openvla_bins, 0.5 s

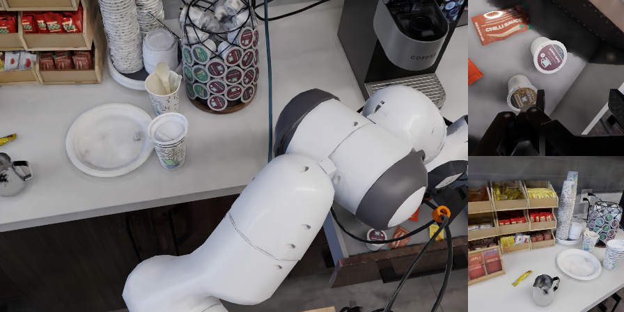R 358 148 1272, -34 59 73, -68 38 -62, 69. Camera 1107, 0 -55 -83

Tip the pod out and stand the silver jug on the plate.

85 129 108 107 141 155 197
